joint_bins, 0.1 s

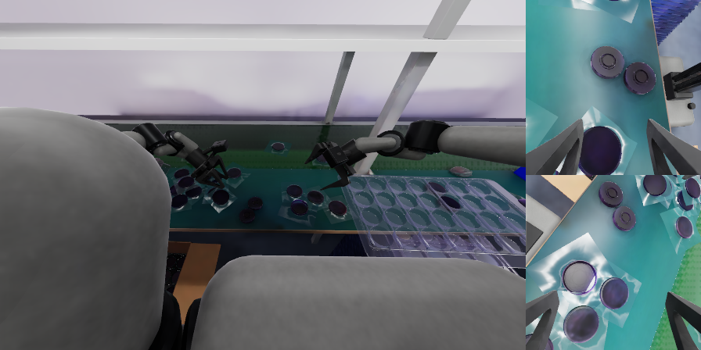R joints -62 72 -70 -114 11 -20 -48, 420 -95 170, 2 66 -75, 79 45 41, 89. L joints -49 67 -56 -96 31 4 -76, 446 200 108, -21 -65 -73, -97 6 22, 52. Torso joints 539. Base. Camera 62 62 527, 70 1 -71, 1 -100 0

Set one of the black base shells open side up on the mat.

128 128 128 128 128 128 128 253 123 128 123 120 111 130 134 167 128 128 128 128
